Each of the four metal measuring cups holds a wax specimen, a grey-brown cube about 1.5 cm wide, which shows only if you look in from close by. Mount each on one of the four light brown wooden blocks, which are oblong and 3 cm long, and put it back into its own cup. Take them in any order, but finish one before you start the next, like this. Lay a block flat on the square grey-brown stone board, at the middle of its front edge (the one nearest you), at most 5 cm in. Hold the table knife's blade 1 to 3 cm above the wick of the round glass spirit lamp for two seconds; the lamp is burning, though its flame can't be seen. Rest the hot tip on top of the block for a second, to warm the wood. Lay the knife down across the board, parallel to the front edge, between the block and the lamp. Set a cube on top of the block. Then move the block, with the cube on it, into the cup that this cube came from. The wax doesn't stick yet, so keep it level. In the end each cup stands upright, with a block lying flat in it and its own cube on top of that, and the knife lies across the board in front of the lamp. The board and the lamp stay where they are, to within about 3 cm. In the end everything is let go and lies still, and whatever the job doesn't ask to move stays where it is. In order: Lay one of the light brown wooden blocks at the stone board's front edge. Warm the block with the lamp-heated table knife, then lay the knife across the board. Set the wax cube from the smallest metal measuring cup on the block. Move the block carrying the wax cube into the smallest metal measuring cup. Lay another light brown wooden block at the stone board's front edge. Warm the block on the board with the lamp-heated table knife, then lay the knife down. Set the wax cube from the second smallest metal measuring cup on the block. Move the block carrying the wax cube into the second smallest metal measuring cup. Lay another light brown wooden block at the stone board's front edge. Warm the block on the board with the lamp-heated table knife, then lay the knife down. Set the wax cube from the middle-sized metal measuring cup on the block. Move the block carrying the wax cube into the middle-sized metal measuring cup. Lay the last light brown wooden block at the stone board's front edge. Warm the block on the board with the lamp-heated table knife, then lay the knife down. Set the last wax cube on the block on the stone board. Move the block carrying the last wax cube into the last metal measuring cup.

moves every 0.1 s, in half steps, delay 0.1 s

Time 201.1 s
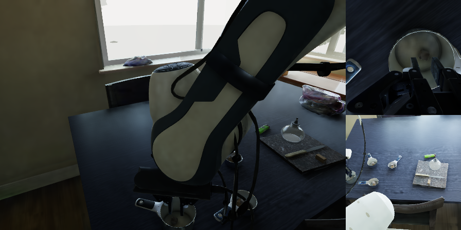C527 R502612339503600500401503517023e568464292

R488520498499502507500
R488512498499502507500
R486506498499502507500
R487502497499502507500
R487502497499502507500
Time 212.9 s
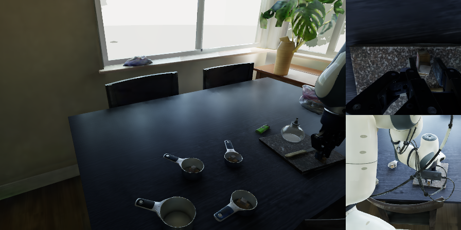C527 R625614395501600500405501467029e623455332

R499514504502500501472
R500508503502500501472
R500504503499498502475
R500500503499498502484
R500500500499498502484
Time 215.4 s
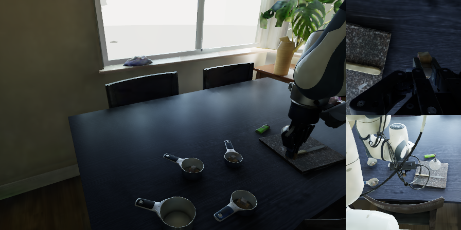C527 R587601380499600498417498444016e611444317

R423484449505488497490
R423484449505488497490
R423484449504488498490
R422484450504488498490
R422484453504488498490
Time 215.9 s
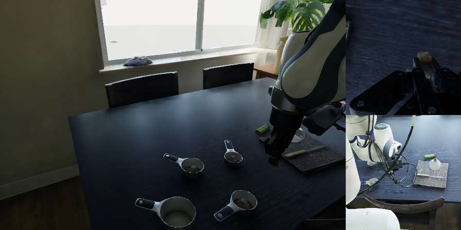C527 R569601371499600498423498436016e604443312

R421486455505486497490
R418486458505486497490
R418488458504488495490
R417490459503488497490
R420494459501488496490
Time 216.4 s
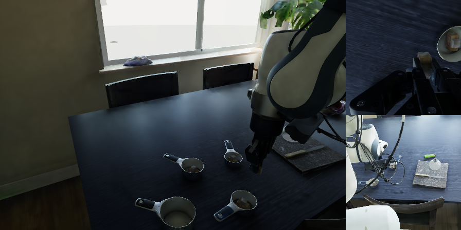C527 R553599362498600500430498429016e598444308

R420498459501488496490
R421500460499488494490
R420502459501486493490
R420502459501486493490
R418502461502488494490
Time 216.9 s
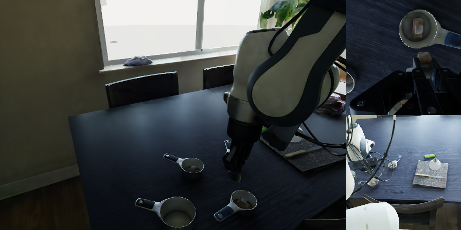C527 R536598354498600499437498422016e593445305

R418502461502488494490
R420502462502488494490
R420502462501488493490
R419502464501486493490
R422502466504488493490
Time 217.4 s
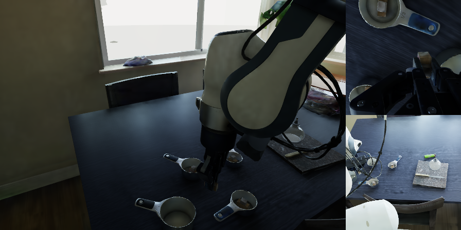C527 R520598346497600498445497417016e587448303

R445504478504492493490
R454506480504494493490
R462506484504494493490
R463506485504494493490
R467504486504494493490
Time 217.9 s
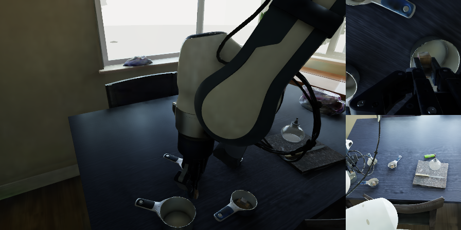C527 R509599341497600498450497414016e582452301

R478504492504496493490
R484506494504498493490
R488508495504498493490
R489508494505498494490
R489510494504498495490
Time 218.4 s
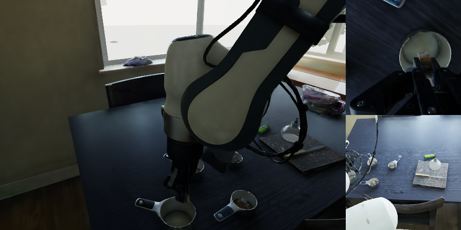C527 R505600340498600498452497412016e580454301

R488510493504498495490
R487508494504498495490
R490506497505498494490
R496504499505500494490
R500502500505500494490
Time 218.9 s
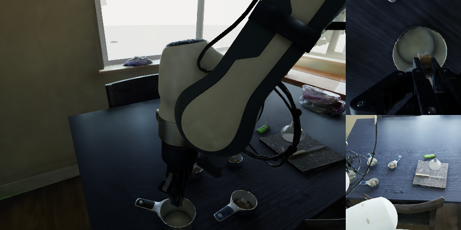C527 R502601338497600498454497411016e579455301

R504500501505500494490
R506498502505500494490
R506498502505500494490
R504498501502502494490
R504498501
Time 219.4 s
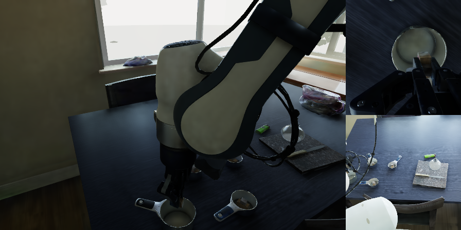C527 R502602338499600499454498411016e578456301

R505498504
R505500504
hold
hold
hold
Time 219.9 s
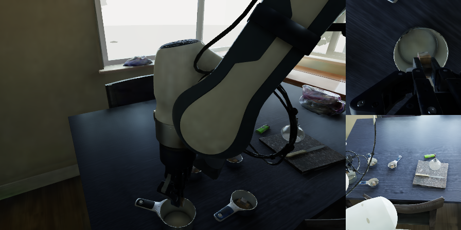C527 R502602338500600499453500412016e577456301

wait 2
R497514500
R494526501
R493548502
R490560502
R489554504
R489550504
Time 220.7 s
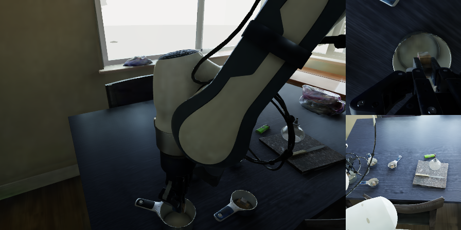C527 R503608338503600498453500412016e576459302

R489544504503500505490
R491532505503500505490
R489520507503500505490
R488510505503500505490
R486504507503500505490
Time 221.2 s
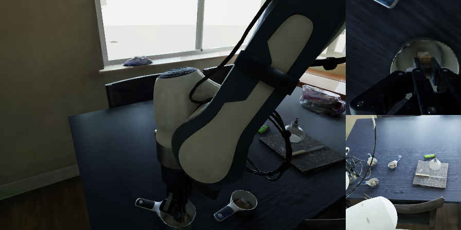C527 R504613337503600498453500412016e573463303

R488502505503500505490
R489504507503500505490
R493504505
R496510502
R499516502
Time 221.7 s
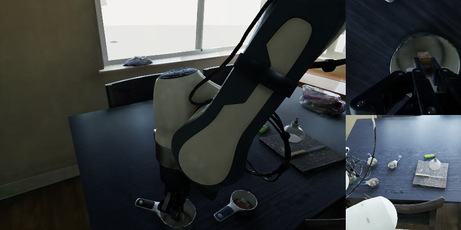C527 R502614338501600500453500412016e573464303

R500518500
R500520500
R499514502
R497512500
R496512502
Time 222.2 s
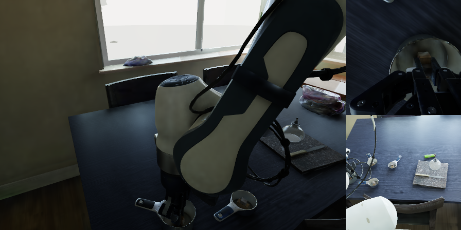C527 R502617338501600500453500412016e572466303

R497510500
R499510502
R499506502500500500514
R499504502500500500509
R499502502500500500509
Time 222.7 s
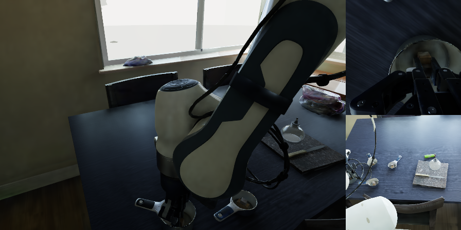C527 R502619338501600500453500412023e571467303

hold
hold
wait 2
R504480498
R508460496
R509432495
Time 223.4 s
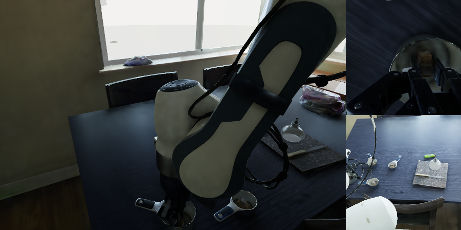C527 R502618338500600500453500412024e572466303

R511408493
R514392493498500499505
R518384491498500496505
R527382489497500495526
R537386487497500495523
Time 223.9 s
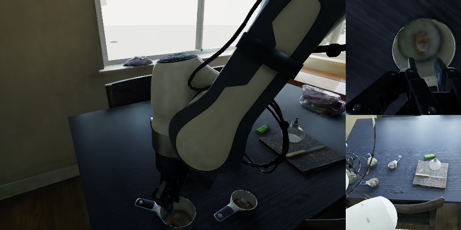C527 R499603340498600502453500412032e576458301

R548390486497500495540
R557392485495500493533
R566396487495500493530
R570396491494500495522
R576400490495498496513
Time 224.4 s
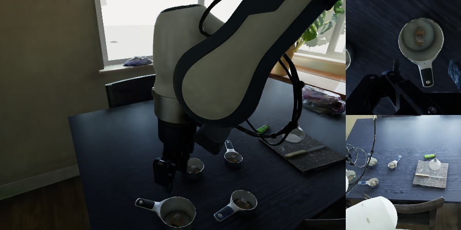C527 R502586341499600502452501412076e585447297

R581402490495498496500
R583404488495496496500
R584404487493496496500
R584406487493496496500
R584406487494496498500
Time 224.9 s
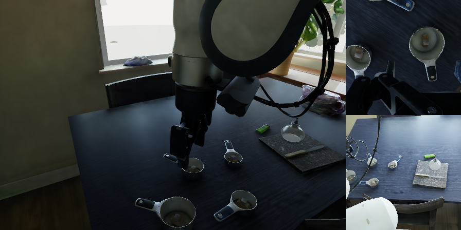C527 R512570343499600503452502413081e596437292

R577414483494496498500
R571422481493496499500
R556446479493496499500
R542468478493496499500
R532484477491496498500
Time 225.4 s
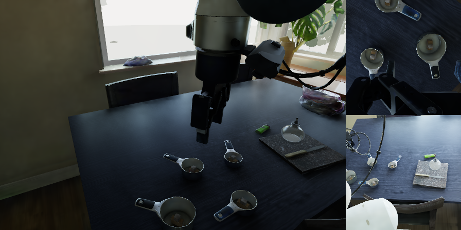C527 R519558344499600504451503413081e605431288

R526492478491496498500
R522494479491496498500
R521494481491496498500
R517492483493496499500
R512492489
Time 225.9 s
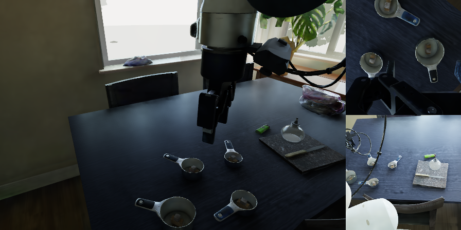C527 R522558342500600501453501412081e607431287

R506492492
R501496496
hold
R496502499
R497504500
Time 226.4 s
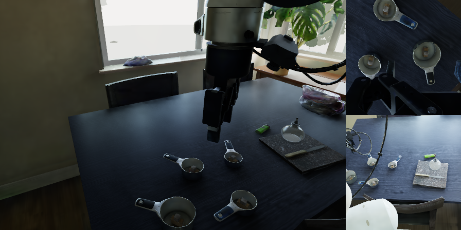C527 R523557341500600500454500411081e608430286

R499504502
R497504503
R497502503
R496502502
R496502502
R496502502
R496502502
R496502502
R496502502
R496502502
R496502502
R496502502
R496500502
R496500502
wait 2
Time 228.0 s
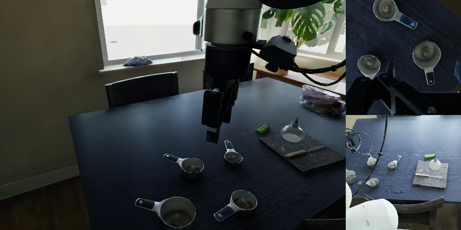C527 R523557341500600499453500411081e608430286

done
